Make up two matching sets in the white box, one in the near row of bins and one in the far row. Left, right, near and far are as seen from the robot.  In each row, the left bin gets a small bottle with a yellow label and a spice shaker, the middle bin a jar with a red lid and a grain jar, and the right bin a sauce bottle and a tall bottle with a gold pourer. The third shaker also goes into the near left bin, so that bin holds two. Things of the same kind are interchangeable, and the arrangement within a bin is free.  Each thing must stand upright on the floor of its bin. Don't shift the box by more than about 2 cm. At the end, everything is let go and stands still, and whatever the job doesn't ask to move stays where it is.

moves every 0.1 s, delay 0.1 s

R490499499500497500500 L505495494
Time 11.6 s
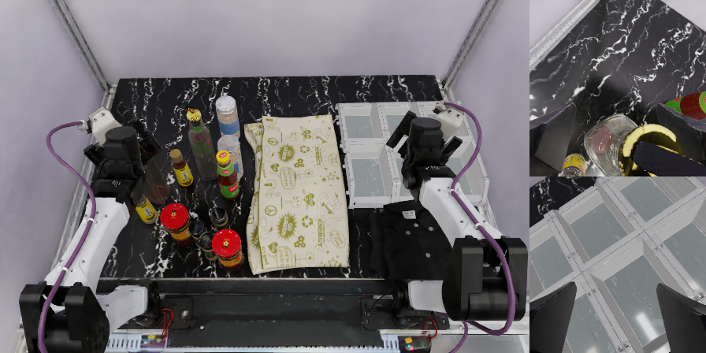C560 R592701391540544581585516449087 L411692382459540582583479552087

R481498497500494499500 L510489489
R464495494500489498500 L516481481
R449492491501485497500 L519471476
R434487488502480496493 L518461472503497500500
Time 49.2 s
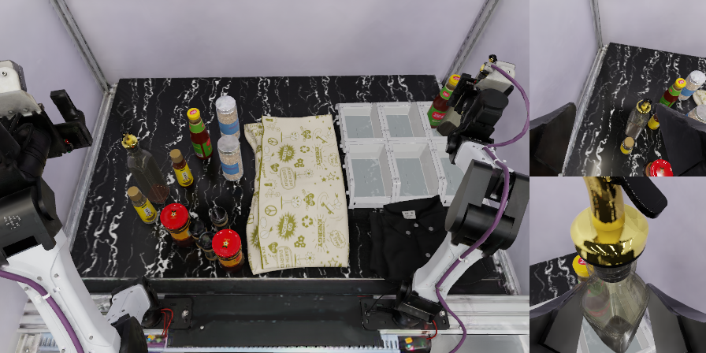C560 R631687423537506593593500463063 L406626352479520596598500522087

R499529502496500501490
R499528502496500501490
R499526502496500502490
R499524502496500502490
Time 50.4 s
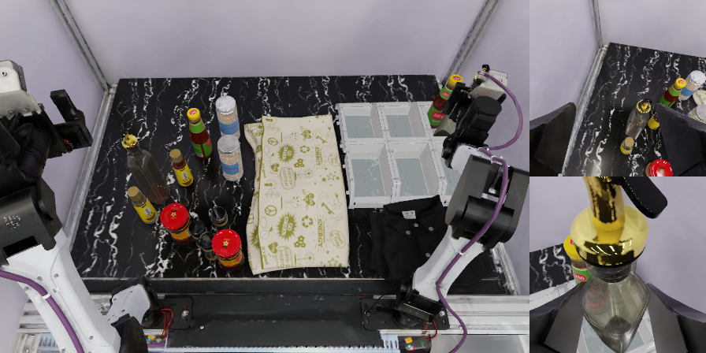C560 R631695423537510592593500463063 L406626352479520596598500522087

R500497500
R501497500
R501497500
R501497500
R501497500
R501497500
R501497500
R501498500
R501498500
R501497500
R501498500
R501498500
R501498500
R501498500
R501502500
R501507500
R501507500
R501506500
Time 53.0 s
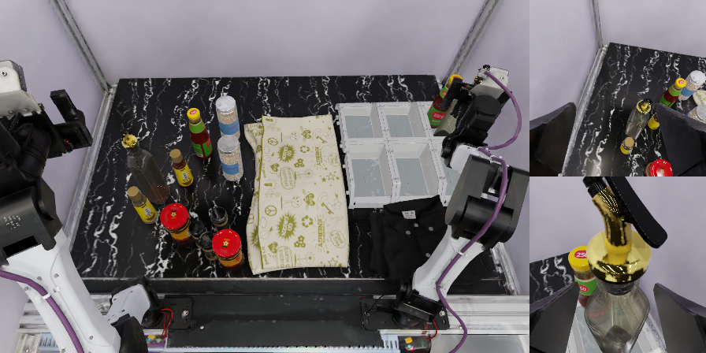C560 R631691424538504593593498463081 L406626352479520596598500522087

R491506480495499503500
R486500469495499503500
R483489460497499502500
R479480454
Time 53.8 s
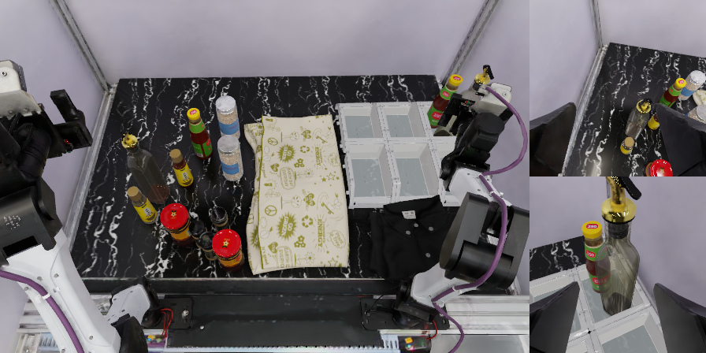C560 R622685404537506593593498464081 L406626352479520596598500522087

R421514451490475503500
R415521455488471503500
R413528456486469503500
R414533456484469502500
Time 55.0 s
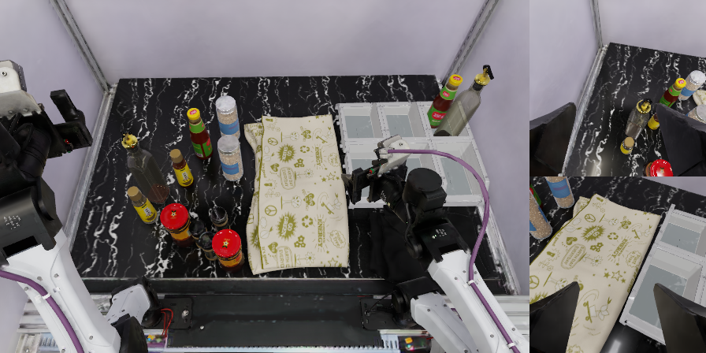C560 R545688362452524584586498550081 L406626352479520596598500522087

R433528457487479492500
R434522460489480492500
R432516462491480493500
R431509463494480494505
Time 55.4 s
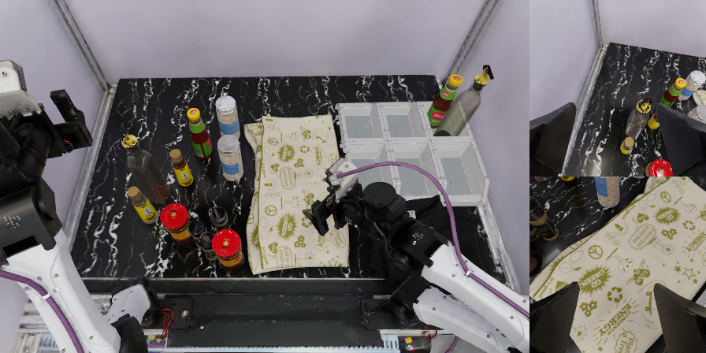C560 R521696346431537562567499575081 L406626352479520596598500522087

R429506463496480495505
R430499465498481497500
R430495467499482498500
R440493472499485499500
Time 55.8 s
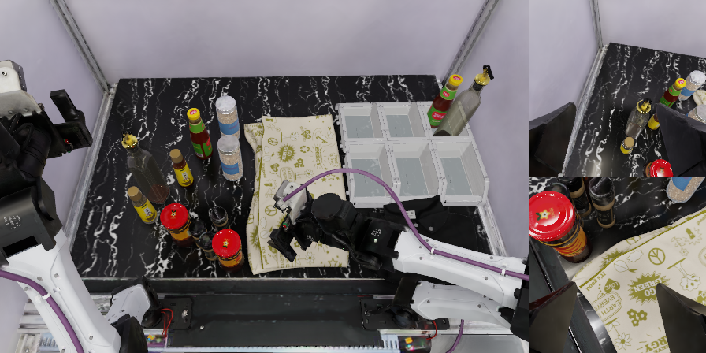C560 R502702333423548542547499588085 L406626352479520596598500522087

R448493475499487500500
R461493482500491501500
R469494485500492501500
R481495490500495501500
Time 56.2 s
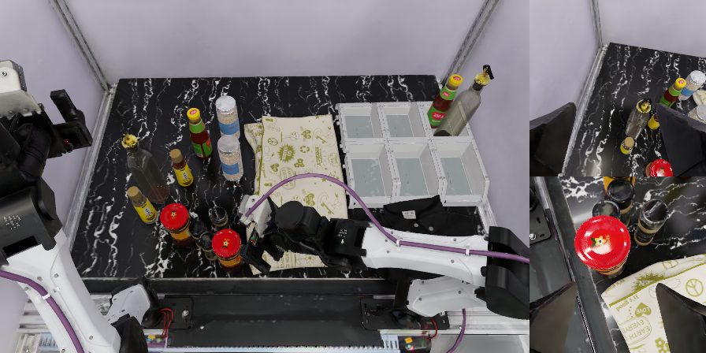C560 R484702324419551528532499595085 L406626352479520596598500522087

R488495495500497502500
R492495497
R493495498
R494496498
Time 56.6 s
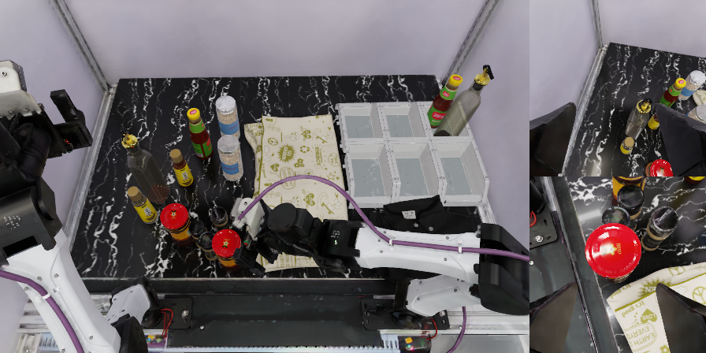C560 R482701323418551526530499595085 L406626352479520596598500522087

R494496498
R494496498
R495497498
R497498499
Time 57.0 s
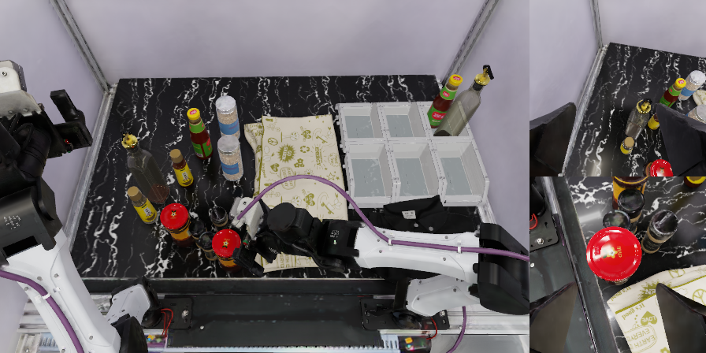C560 R481701323418550526530499595085 L406626352479520596598500522087

hold
hold
hold
R496506501
R491511503
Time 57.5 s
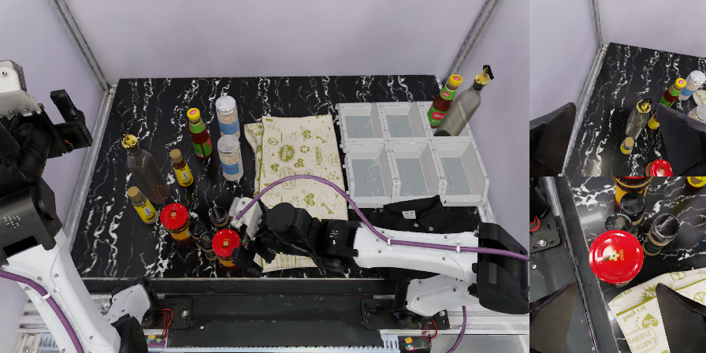C560 R480700322417550526529499596085 L406626352479520596598500522087

R485518504
R482521505
R480521506
R480519506
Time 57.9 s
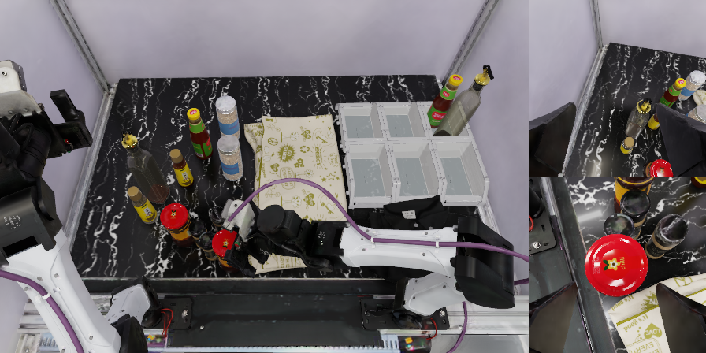C560 R476706324418552525529499596085 L406626352479520596598500522087

R481515506
R483511505
R486506504
R488503504
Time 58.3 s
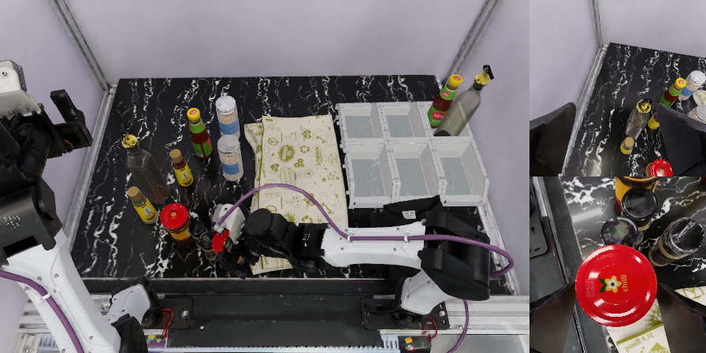C560 R472713325419552525529499596085 L406626352478520596598500522087

R492500503
R495499502
R497498501500500501494
R498498501500501500494
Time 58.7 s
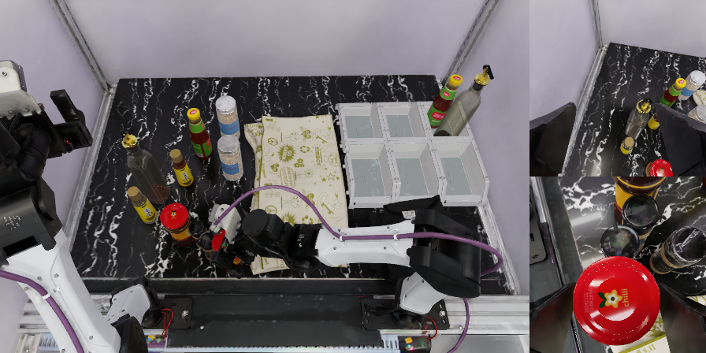C560 R469714326418551525529499596085 L406626352478520596598500522087

R499500501500501500492
hold
R502504500500500499494
R502504499
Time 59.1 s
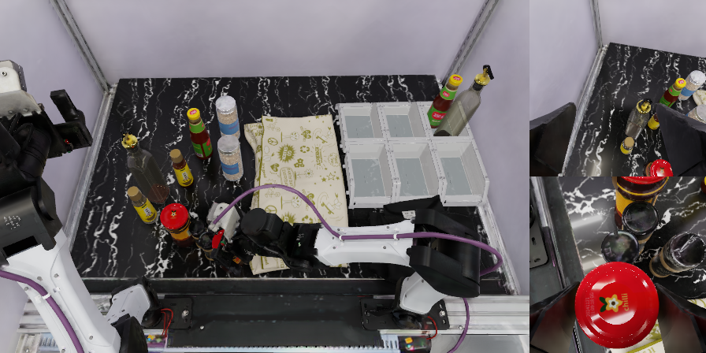C560 R468713326417550525529499596076 L406626352478520596598500522087

R501503499500500499460
R502503500500500499460
R502503499500500499460
R502503499500500499460
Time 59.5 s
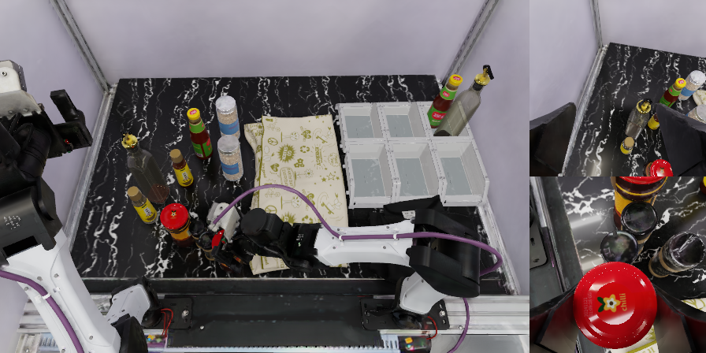C560 R468713326417550526529499596067 L406626352478520596598500522087

R502503499500500499460
R504490502500500502490
R507477504501500505490
R513459510501500505490
R518441515502500505490
R524425522502500504490
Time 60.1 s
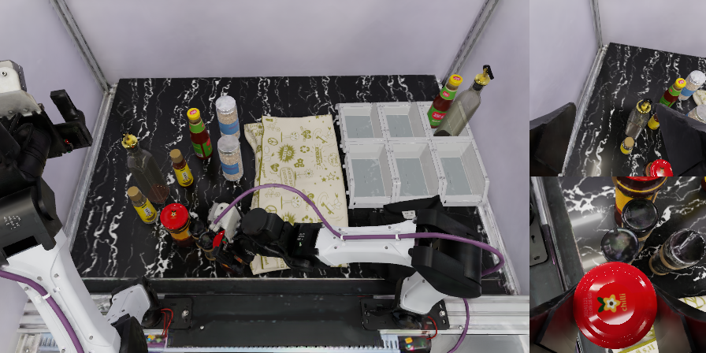C560 R469713326417551525529499596067 L406626352478520596598500522087

R514426522504500507490
R503430520506500511490
R504425521507499512490
R509425522505498509490
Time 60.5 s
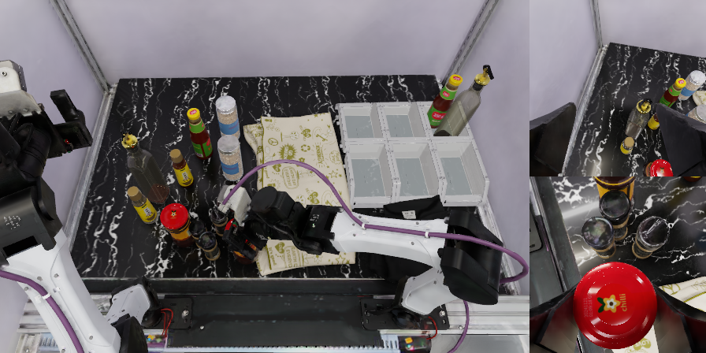C560 R477706330421557525531501595067 L406626352478520596598500522087

R506428519505498510490
R508420525507499511490
R504431517508499512490
R502441509506498511490
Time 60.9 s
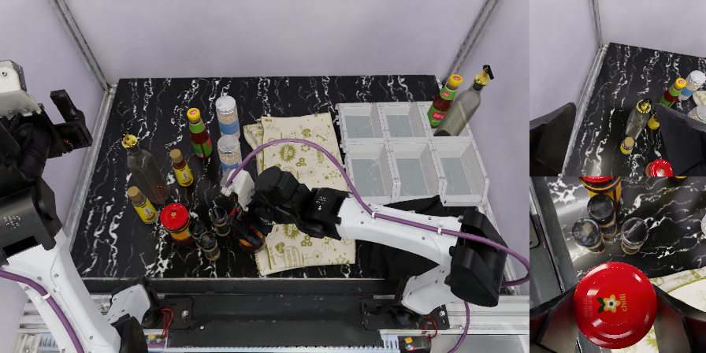C560 R480699335424560524531502595067 L406626352478520596598500522087

R499449506507498512490
R497453504507498512490
R495451506507499513490
R494449507508499514490
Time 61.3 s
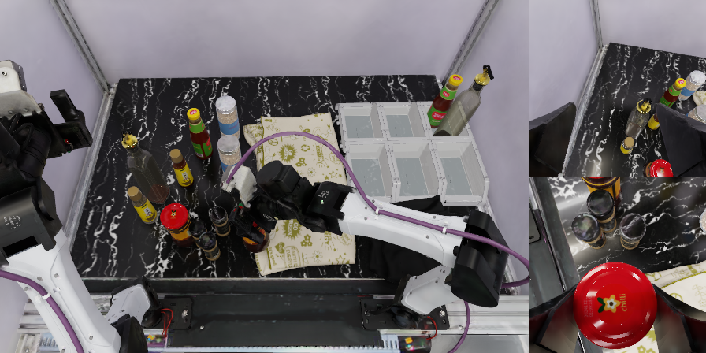C560 R482697335425562522530502595067 L406626352478520596598500522087

R493450507508499514490
R494459507507499512490
R495476505505500508490
R495493503502500503490
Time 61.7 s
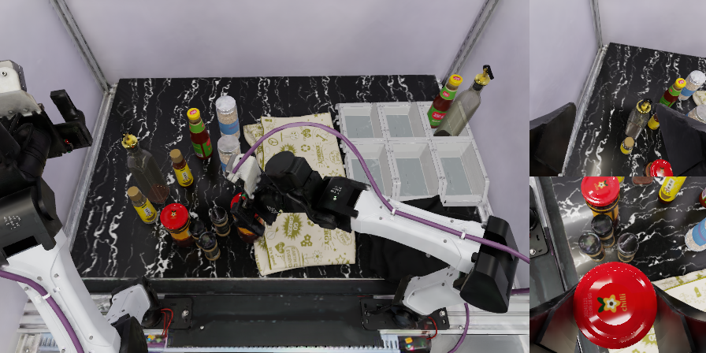C560 R481685337418552525529500596067 L406626352478520596598500522087

R496506502
R498509501
R498509501
R503508505499502499490
R509508510499504499490
R521506518499508499490
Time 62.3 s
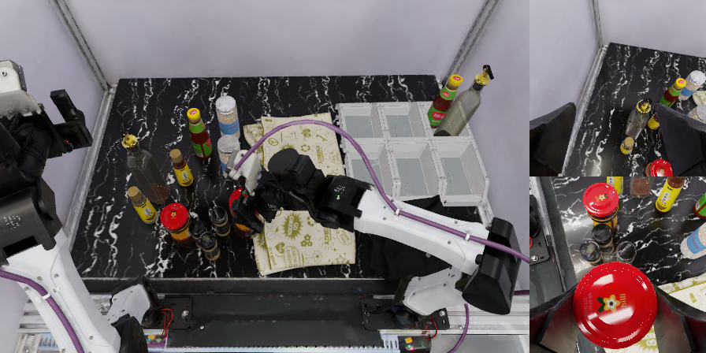C560 R481683337417550525529499596067 L406626352478520596598500522087

R531505525499512499490
R545505531499516498490
R555502534499518499490
R563500537499521499490
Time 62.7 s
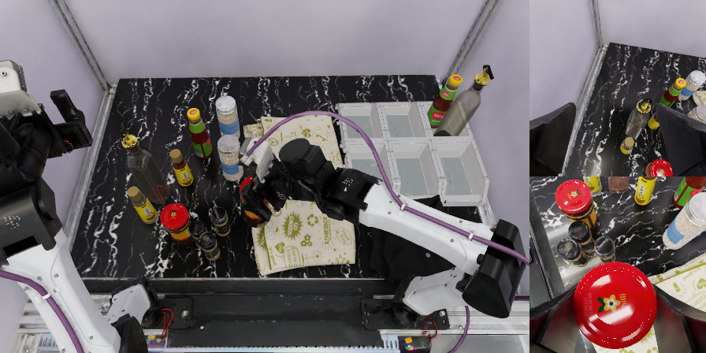C560 R488683346420549534539499592067 L406626352478520596598500522087

R567502538498522498490
R568508537497522497490
R567513535495522496490
R567517534494522496490
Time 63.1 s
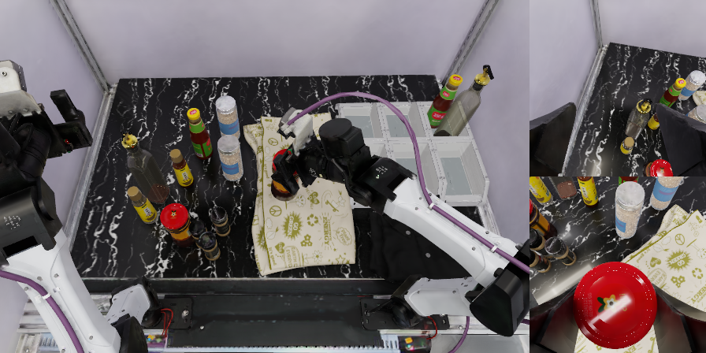C560 R506678362429546554559498580067 L406626352478520596598500522087

R565517533494521496490
R564515532495520497490
R563513532495520497490
R561512532495519498490
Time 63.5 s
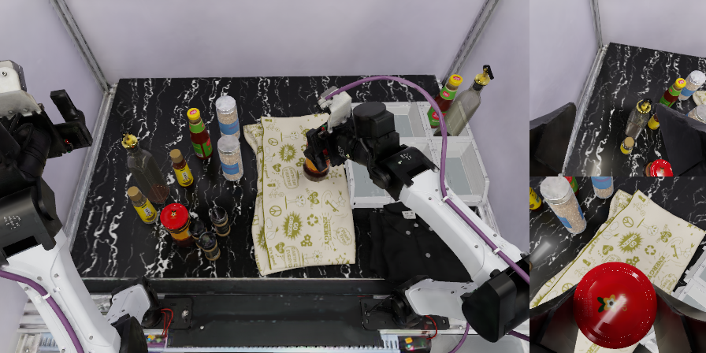C560 R526678376445547569577499563067 L406626352478520596598500522087

R559512534495519498490
R557511537495519499490
R556507540496519499490
R557501541498520500490
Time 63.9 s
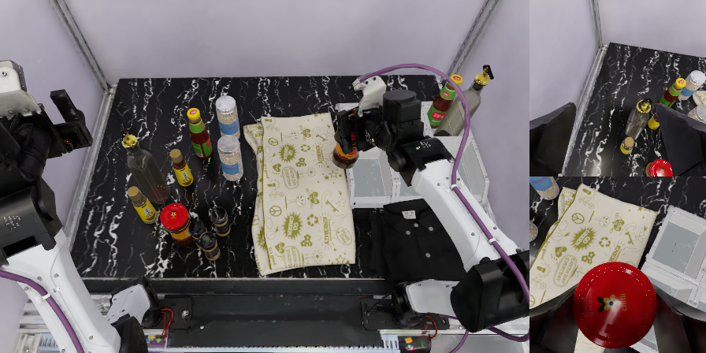C560 R546681388462550578589499545067 L406626352478520596598500522087

R558497542499521500490
R559496543500522500490
R559496545500522500490
R561497546501524500490
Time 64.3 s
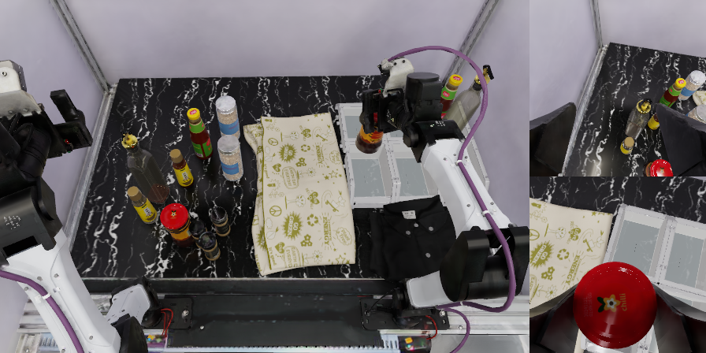C560 R563682401477552583596499527067 L406626352478520596598500522087

R562497546501524501490
R561500547501524501490
R559501548501524501490
R551505548501521500490
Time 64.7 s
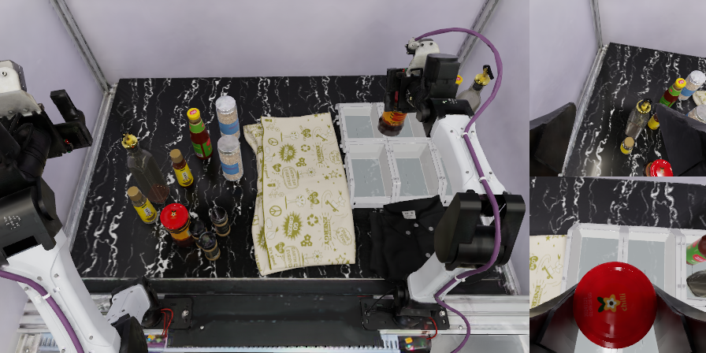C560 R581682416495552585600499507067 L406626352478520596598500522087

R544508546501518500490
R533511539501514500490
R525512533501511501490
R517510525502508501490
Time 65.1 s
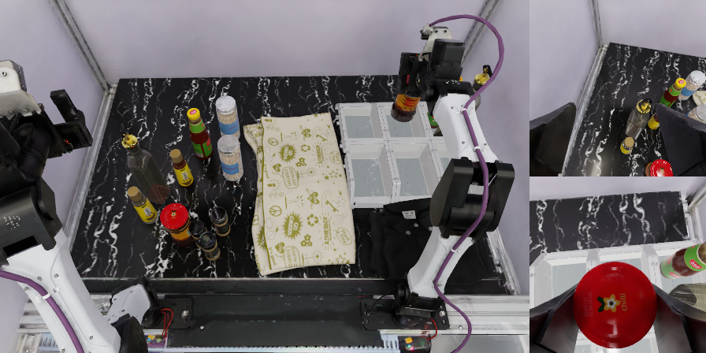C560 R592686429506552585600499494067 L406626352478520596598500522087

R512506520502506501490
R509500513502506500490
R508494507503505500490
R508491503503505500490
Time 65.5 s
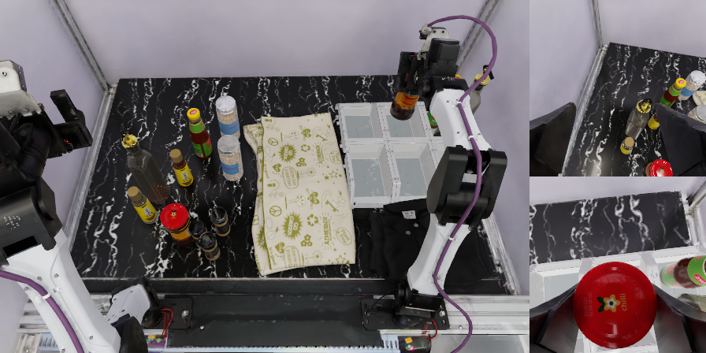C560 R594692436508554584600500491067 L406626352478520596598500522087

R507490501503505500490
R507491501502505500490
R507491500502505500490
R506492500502504500490
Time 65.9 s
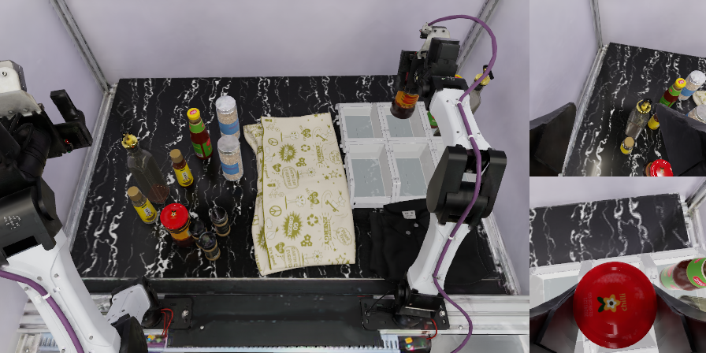C560 R595692437509553585600500490067 L406626352478520596598500522087

R505494500501503500490
R503496499
R502496499
R500498499
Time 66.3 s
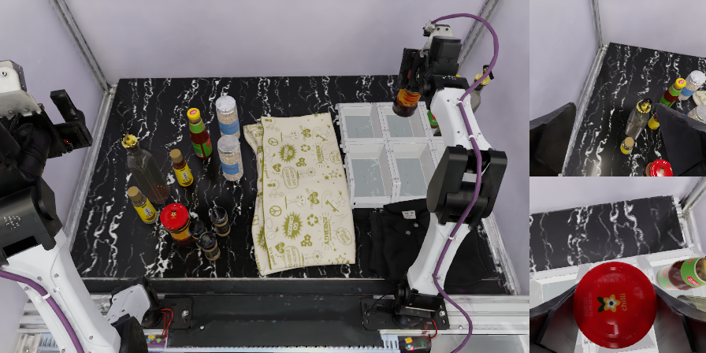C560 R596690437511552585599500487067 L406626352478520596598500522087

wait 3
R499502499
R499505499
R499514499
R499522499
R501533500
R502544501
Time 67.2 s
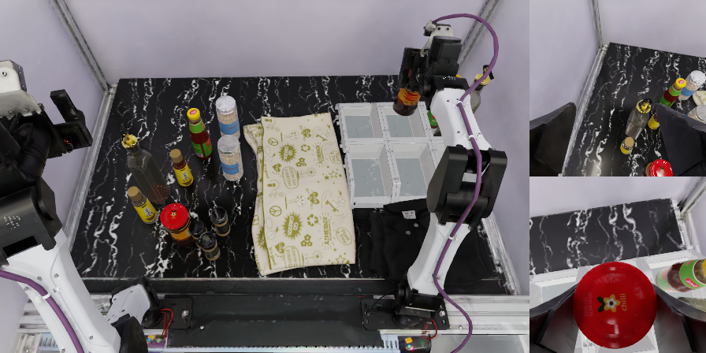C560 R597691438512550586599500486067 L406626352478520596598500522087

R503547501
R504544503
R504542505
R502537504
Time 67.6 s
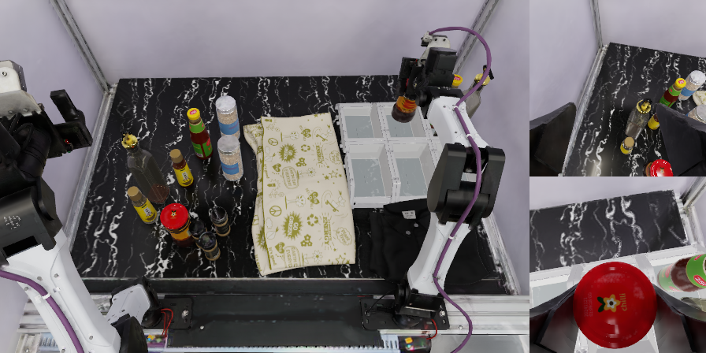C560 R598698438512550585599500486067 L406626352478520596598500522087

R500536502
R499534501
R499533500
R499534500497498500490
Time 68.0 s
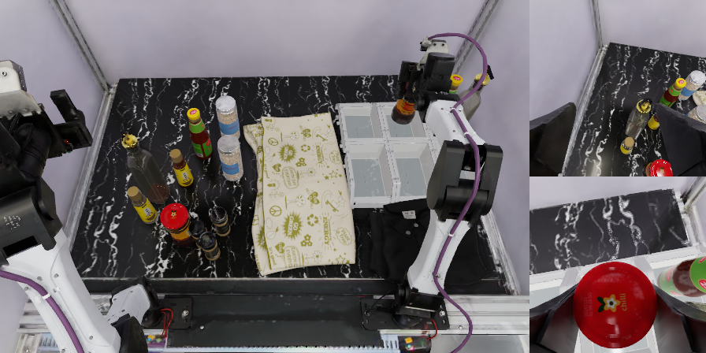C560 R599702439513549586599500485067 L406626352478520596598500522087

R499535499497498500490
R499536498496498500490
R499536498496498500490
R499534498496498500490
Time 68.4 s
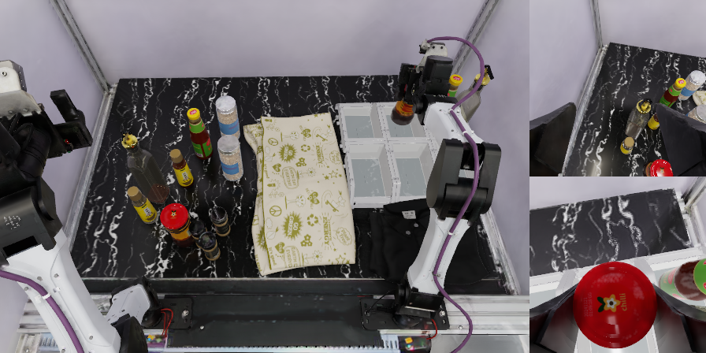C560 R599705440513548587599500485067 L406626352478520596598500522087

R498531497496498500490
R498528496496498500490
R498527496496498500490
R498526496496498500490
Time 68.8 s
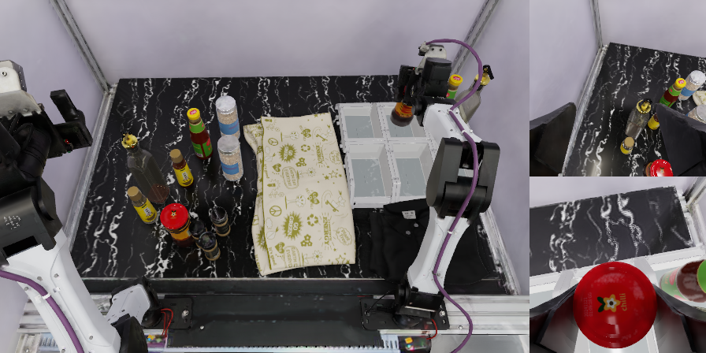C560 R599707440513548587599500485067 L406626352478520596598500522087

R498526495496498500490
R498525495496498500490
R498519496496498500490
R498508499
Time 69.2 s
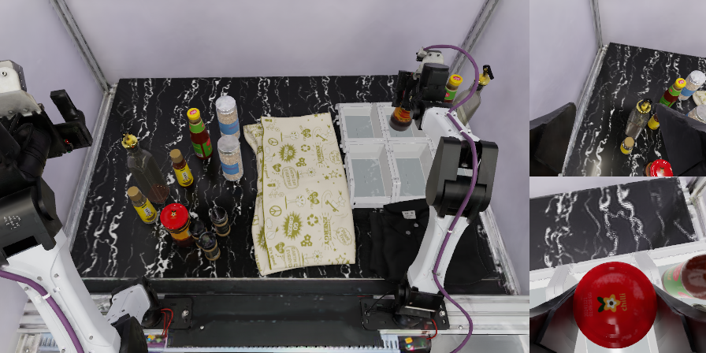C560 R599712439513550585599499485067 L406626352478520596598500522087

R498502500
R498502499
R499502499
R499507499
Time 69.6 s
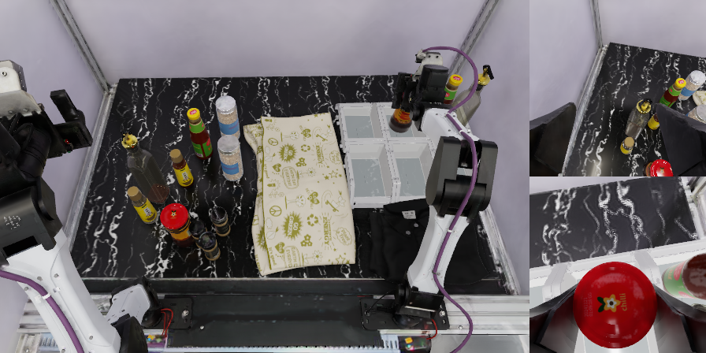C560 R600712439513550585599499486067 L406626352478520596598500522087

R499513499
R499513499
R499512499
R499513498498500501519
R499513497497500501519
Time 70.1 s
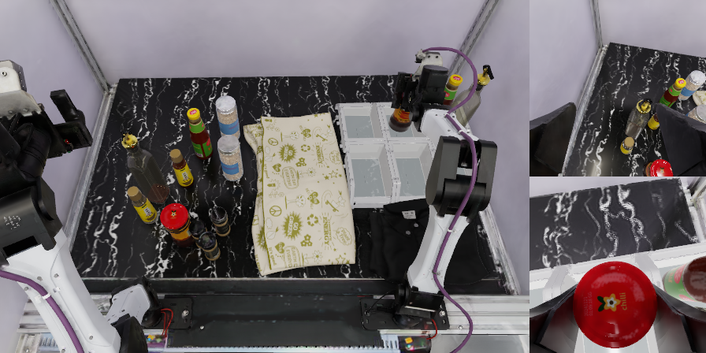C560 R599712440513549586599499486067 L406626352478520596598500522087

R499513496497500501518
R498519492493500502500
R498524489491500502500
R498524488491500502500
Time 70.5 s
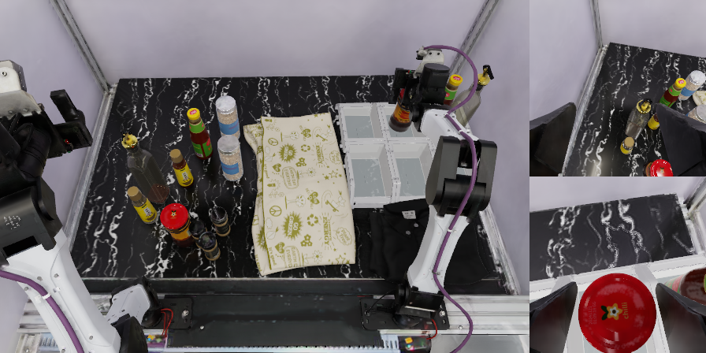C560 R600709442513543589599499486085 L406626352478520596598500522087

R498523489491501502500
R498511482492501502500
R497495478494501501500
R496481471496500501500
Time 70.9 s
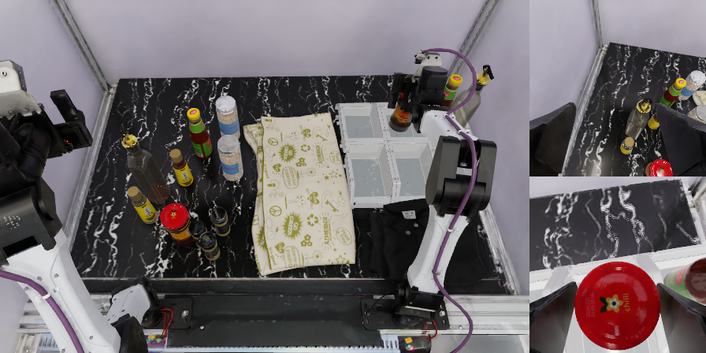C560 R599714440512549586599499486085 L406626352478520596598500522087

R495463467
R489452463
R485448464505498500500
R469455465505494500500
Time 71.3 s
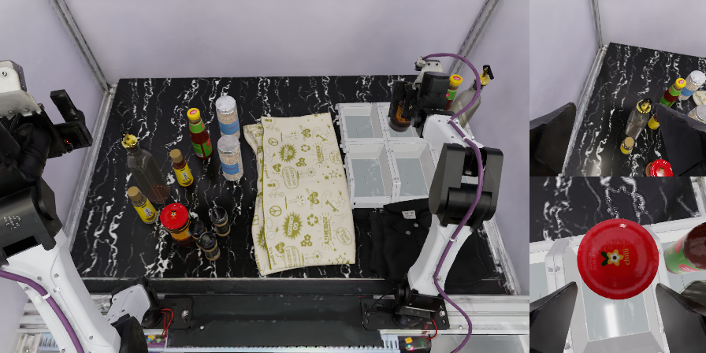C560 R598711430512554583599499487085 L406626352478520596598500522087

R455463466504491500500
R434473468503486500500
R418478470503482500500
R413481473503480501500
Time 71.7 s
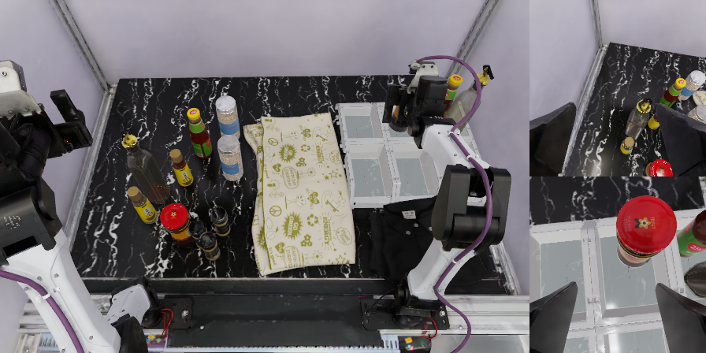C560 R589704421507553585600499492085 L406626352478520596598500522087

R414482474503481501500
R416483476503481501500
R417484475503481501500
R417484474503482501500
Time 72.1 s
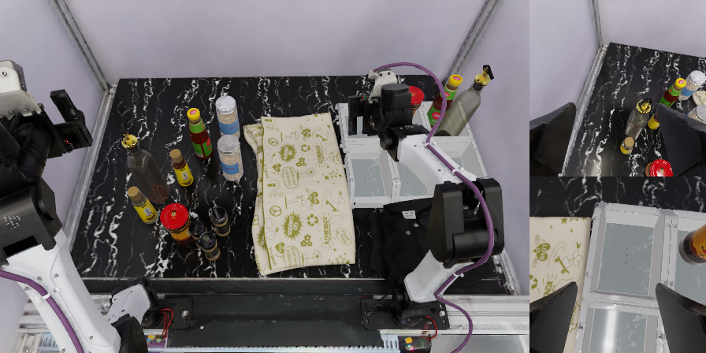C560 R562703413488553584599499514085 L406626352478520596598500522087

R418484474503482501500
R419484474503482502500
R420483474503483502500
R420482476503484502500
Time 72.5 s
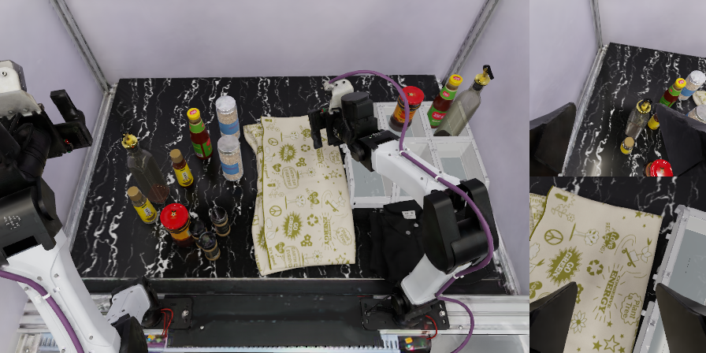C560 R532703404468554578592499539085 L406626352478520596598500522087

R419482478503484503500
R417481482504484503500
R418484482503484502500
R423484482503485502500
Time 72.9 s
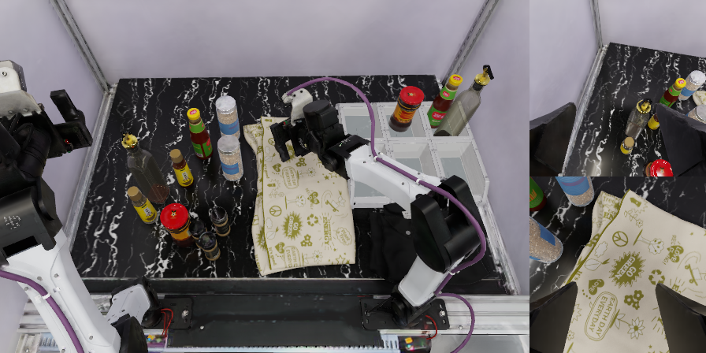C560 R507702395452553570582499557085 L406626352478520596598500522087

R427483481503486502500
R438482483502488502500
R447482485502490502500
R460483488502493502500
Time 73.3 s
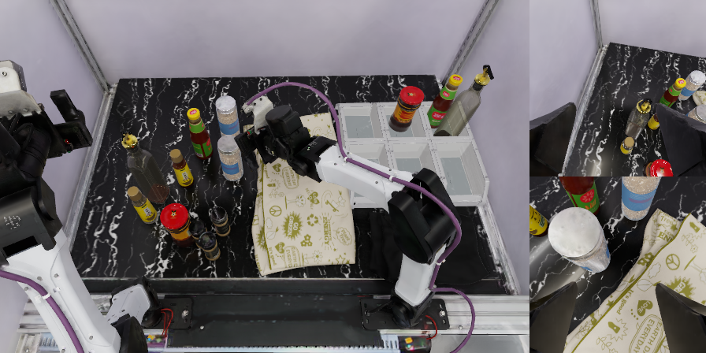C560 R486702389441553561572499570085 L406626352478520596598500522087

R469484489502494502500
R479485493502496502500
R486485496502498502500
R490486499502499502500
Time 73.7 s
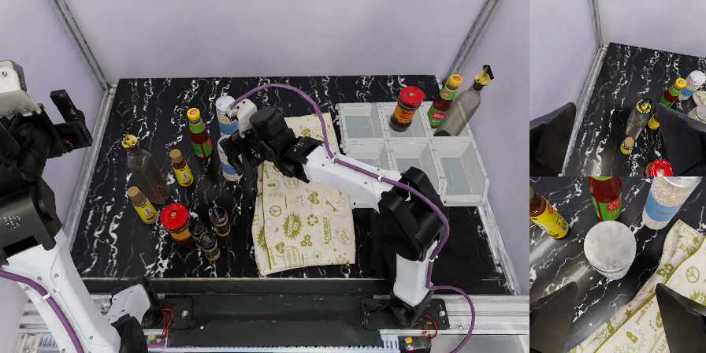C560 R478701386438553558568499573085 L406626352478520596598500522087

R491486499502499502500
R491485499502499503500
R491485499502499503500
R491486499502499503500
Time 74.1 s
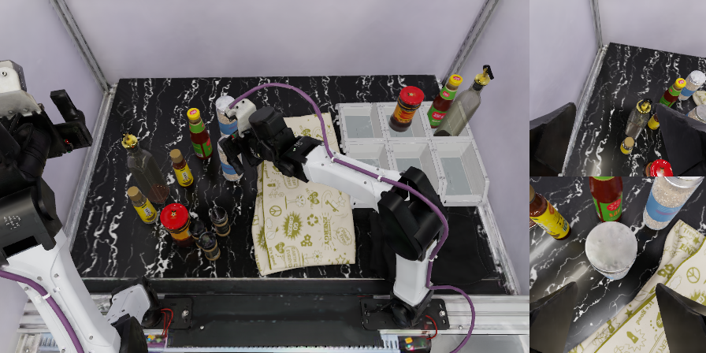C560 R478700386438553558568499573085 L406626352478520596598500522087

R494491499
R497496499
hold
hold
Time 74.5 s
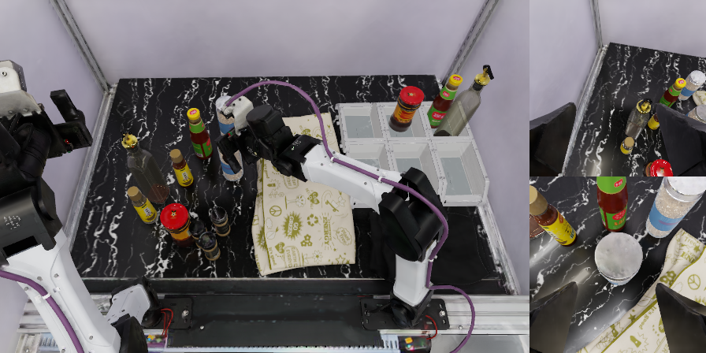C560 R476697386436551558567499574085 L406626352478520596598500522087

hold
R497505504
R494511508
R489517512
R486521516
R484519518
R483515518502501502500
